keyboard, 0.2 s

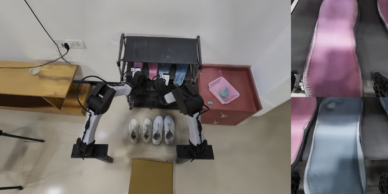R 109 947 628, 11 48 87, 99 1 -13, 90. L -82 942 664, 1 58 82, 100 -2 0, 90. Camera 1118, -2 88 47, 100 2 0

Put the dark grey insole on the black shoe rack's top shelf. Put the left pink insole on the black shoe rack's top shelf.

R> x1 L> x1
